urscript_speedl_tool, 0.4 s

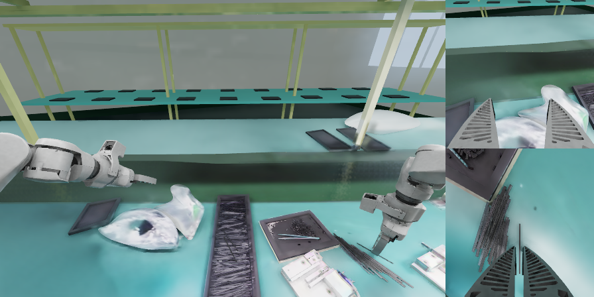R 548 623 413, 0 100 0, 73 0 69, 13. L -324 419 563, 9 69 71, 99 0 -12, 109. Base. Camera 643, 0 45 89, 100 1 0

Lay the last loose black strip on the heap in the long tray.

speedl(in_tool([0.000, 0.001, 0.012, 0.00, 0.00, 0.00]), a=5) # right
rq_move(225) # right
speedl(in_tool([0.000, 0.000, 0.000, 0.00, 0.00, 0.00]), a=5) # left
rq_move(24) # left
set_base([0.000, 0.000, 0.000])
